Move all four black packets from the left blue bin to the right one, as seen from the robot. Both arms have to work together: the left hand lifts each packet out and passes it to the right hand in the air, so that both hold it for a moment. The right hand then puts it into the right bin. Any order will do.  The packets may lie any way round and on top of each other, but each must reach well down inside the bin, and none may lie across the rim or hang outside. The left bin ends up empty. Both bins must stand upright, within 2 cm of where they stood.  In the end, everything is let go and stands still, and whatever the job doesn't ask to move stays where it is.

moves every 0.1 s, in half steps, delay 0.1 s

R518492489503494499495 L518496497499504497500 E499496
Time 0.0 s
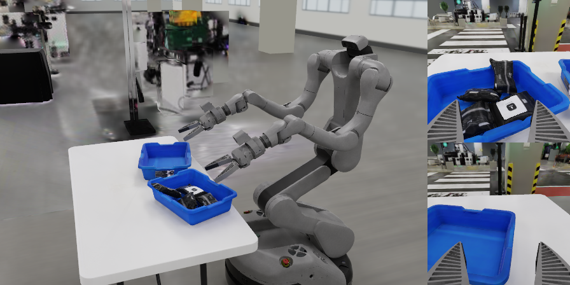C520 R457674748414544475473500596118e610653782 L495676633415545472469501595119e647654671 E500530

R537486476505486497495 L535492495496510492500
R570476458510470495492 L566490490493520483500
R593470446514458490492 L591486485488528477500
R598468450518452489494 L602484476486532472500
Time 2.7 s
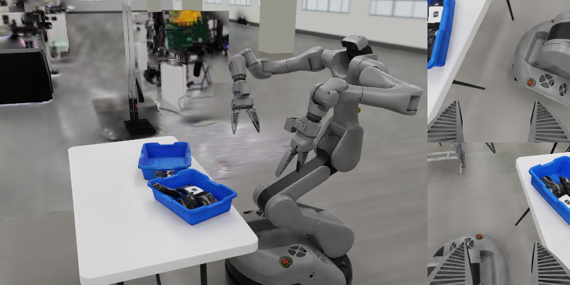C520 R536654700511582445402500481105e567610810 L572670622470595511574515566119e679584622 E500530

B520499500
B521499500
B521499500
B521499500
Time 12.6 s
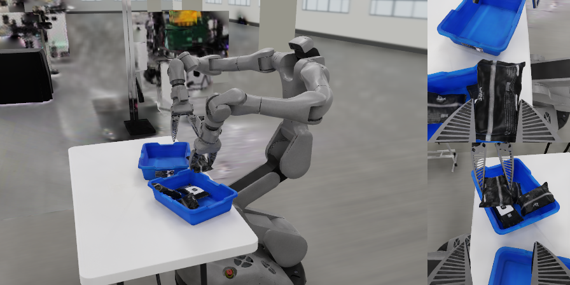C520 R469656680517582446404502472105e498602792 L484670641480586546592500539072e585587603 E500530

R492500504 L445492625504516501500e417488528
R493500502502498501500 L450480591501508503500
Re495478503 L463486568
Re496480505 L483496534
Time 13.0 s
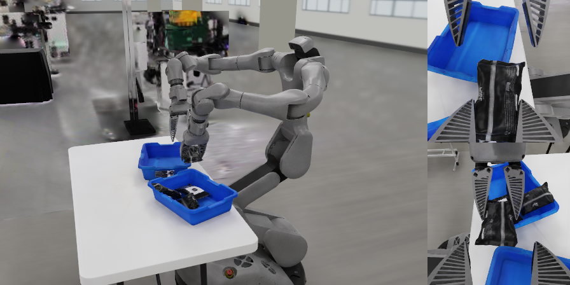C520 R469656680519583447405502470105e498601792 L475669663484586549595500531072e571586607 E500530

R490490499 L494500511e493488502
R494498500 Le500488500
R499506504 L494492498
L496496499
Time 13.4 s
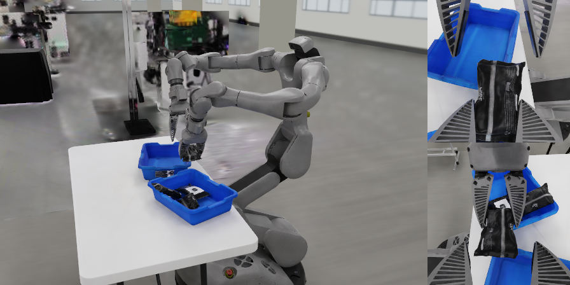C520 R468655680518583447405501470105e498599792 L474669666485586549595499531072e569585608 E500530

L498496499
L500500500
hold
hold
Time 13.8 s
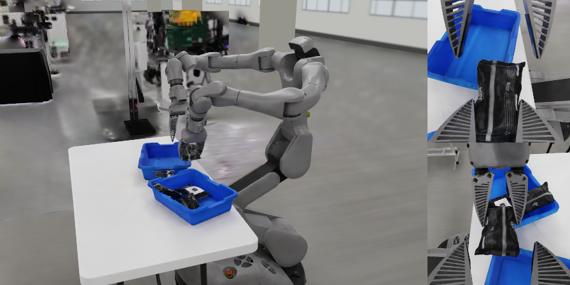C520 R468656680518583447405501470105e498600792 L473668666484586549595500531072e569585608 E500530

hold
R506516489499500502495
R511532480499504502495
R520550471498504499494
R522558465497504501500
R520546471500502500492
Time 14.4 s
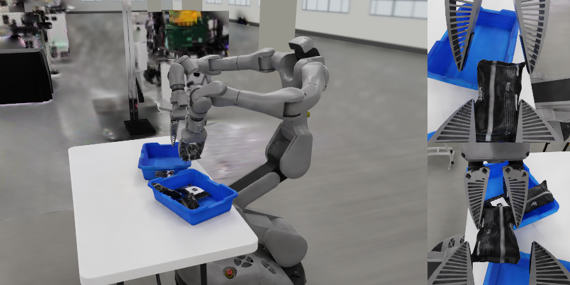C520 R468662676514583445404499473098e499603792 L473668666484586549595500531072e569585608 E500530

R517532480501500498492
R508516488501500498492
R506508496501500498492
R503504499500498500492
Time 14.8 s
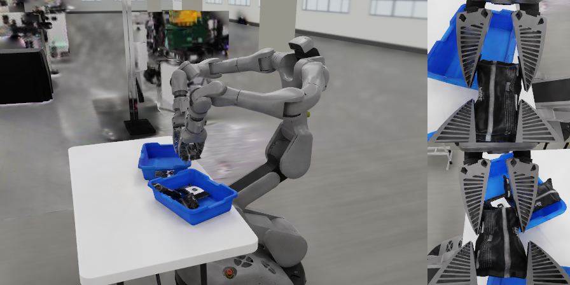C520 R470667673514582445404499474085e499606790 L473668666484586549595500531072e569585608 E500530

R503504499500498500492
R502504501500500500492
R500504500502500501492
R500502500500500500495
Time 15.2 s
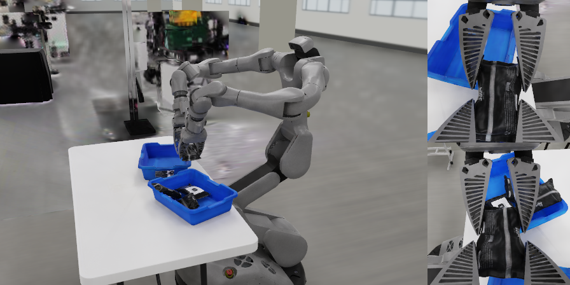C520 R471667673515582445404499473079e499606789 L473669666484586549595500531072e569585608 E500530

R500502500500500500495
R500500500500500500506
hold
L500500500502500501522
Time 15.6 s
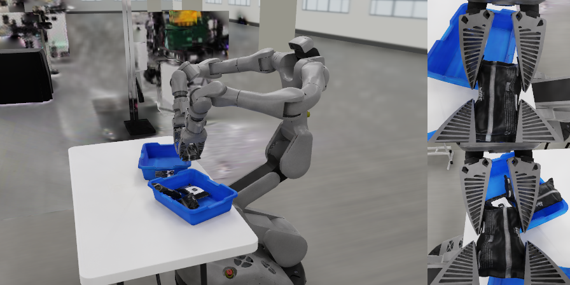C520 R471668673515582445404499473079e499607789 L473669666484586549595500531072e569585608 E500530

L500498500502500501522
L499500497500500500512
L499500497e500474500
R493500508 L502480482e508462496
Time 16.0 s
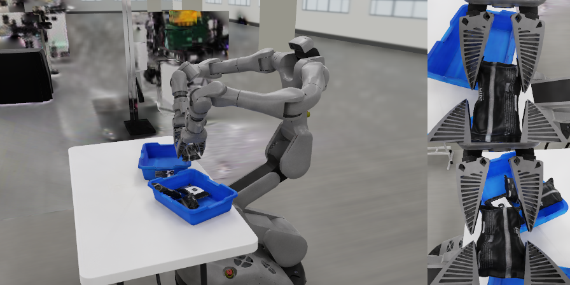C520 R471668673515582445404499473079e499607790 L474669666485586549595499531092e570584608 E500530

R488502519 L498446461
R476502536 L500470449499482504500
R467506550 L494492439498464506500
R456506564500504500500 L498510447496448505500e567490475
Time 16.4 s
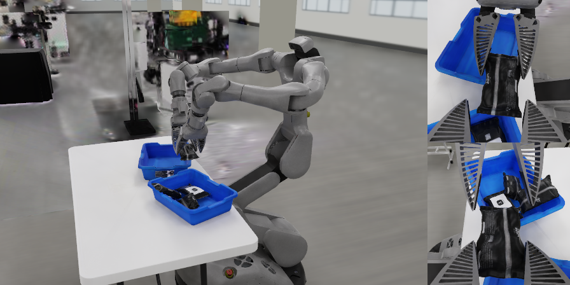C520 R468668678515582445404499473079e500606793 L472662658478585547592503539092e574580606 E500530

R450506570500508500500 L502522461496442505500e564500479
R449508572500510500500 L507524466496442505500
R451508573498510499500 L512534470497442503500
R455506567498508499500 L518542476498448499500
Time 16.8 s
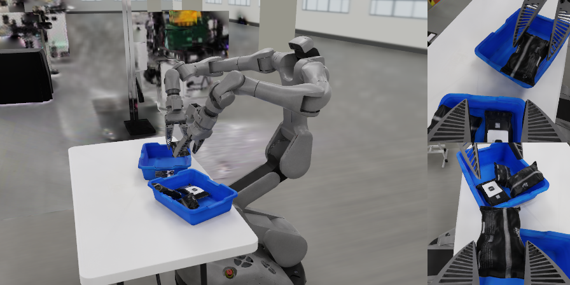C520 R458669691512582444402499478079e502606801 L469661651454583532568510573092e585581602 E500530

R457504562498508499500 L519544481498452499500
R462502553498508499500 L518542485496456499500
R465504550501508498500 L514538488498458499500
R464504553501508498500 L511534487497452501500
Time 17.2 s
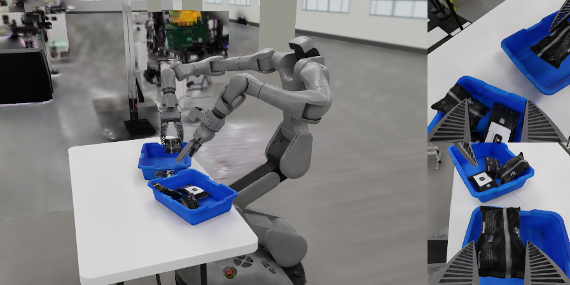C520 R450670703509582443401499483079e504606808 L469664646444581514541513590092e588587602 E500530

R458504558498510499500 L507530485497446503500e486510504
R461504555498508499500 L505526485499448504500e482504503
R471502545498506499500 L504514480498452506500
R479502533 L502508488499468504500
